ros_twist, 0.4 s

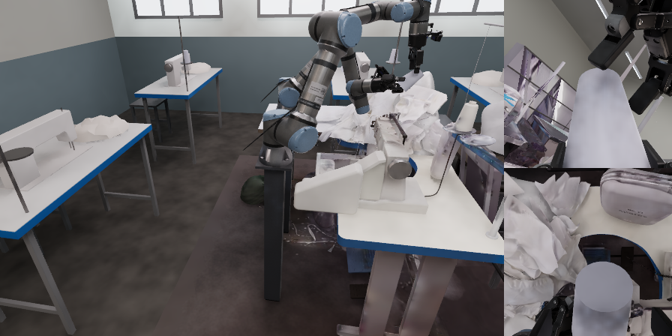R 611 58 470, 10 0 -99, 0 -100 0, 87. L 587 54 416, 75 -61 24, -61 -50 61, 69. Camera 144 -1607 812, -17 86 -48, 98 18 -2

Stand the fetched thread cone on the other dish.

right_twist: {linear: {x: 0.003, y: 0.000, z: -0.020}, angular: {x: 0.00, y: 0.00, z: 0.00}}
right_gripper: {position: 0.088}
left_twist: {linear: {x: 0.000, y: 0.000, z: -0.001}, angular: {x: 0.00, y: 0.00, z: 0.00}}
left_gripper: {position: 0.029}
